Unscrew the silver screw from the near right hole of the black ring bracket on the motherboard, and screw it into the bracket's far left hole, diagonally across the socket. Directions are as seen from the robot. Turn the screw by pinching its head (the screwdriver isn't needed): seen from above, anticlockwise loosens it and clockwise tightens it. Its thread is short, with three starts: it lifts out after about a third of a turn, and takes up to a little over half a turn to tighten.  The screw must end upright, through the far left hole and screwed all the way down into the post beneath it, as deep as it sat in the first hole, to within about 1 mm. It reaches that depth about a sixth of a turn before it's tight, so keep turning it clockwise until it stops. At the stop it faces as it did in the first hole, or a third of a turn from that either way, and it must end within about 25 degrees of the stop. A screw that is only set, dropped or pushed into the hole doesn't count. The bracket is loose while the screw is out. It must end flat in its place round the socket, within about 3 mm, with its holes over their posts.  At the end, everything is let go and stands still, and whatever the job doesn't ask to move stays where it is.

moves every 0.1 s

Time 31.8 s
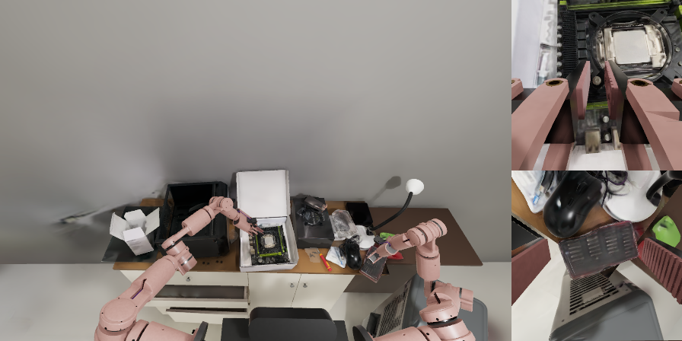C547 R629768374502595531578479559081e656739324 L504791411562579502503500400013e421713353

L500492500
L501486500500500500509
L503481500500500500509
L502489501500500500505
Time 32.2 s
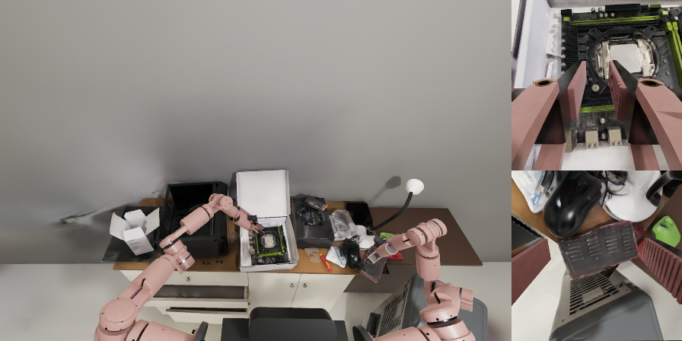C547 R629768374502595531578479559081e656739324 L505786411562579502504499400021e420713354

L501497501
hold
hold
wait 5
L505499502500492500500
